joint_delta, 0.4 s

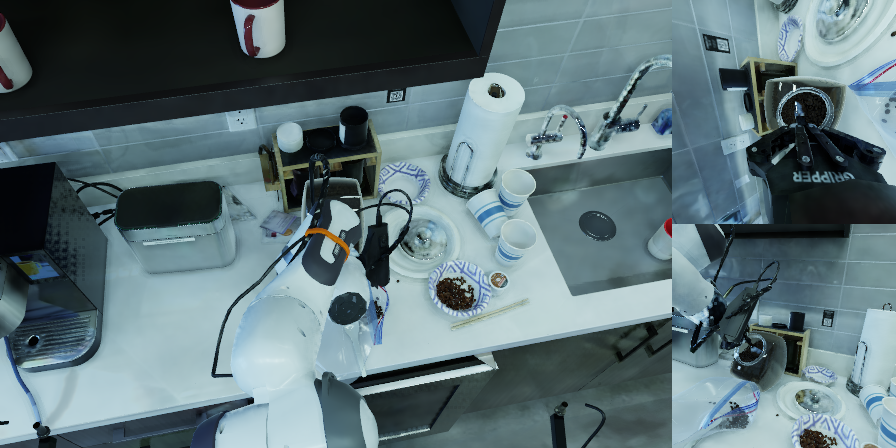R joints -71 -15 91 -131 142 171 141, 596 158 192, 79 22 -57, -55 -16 -82, 3. Camera -53 21 1251, 53 11 -84, 21 -98 0

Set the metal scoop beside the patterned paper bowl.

R510507495501496506502497
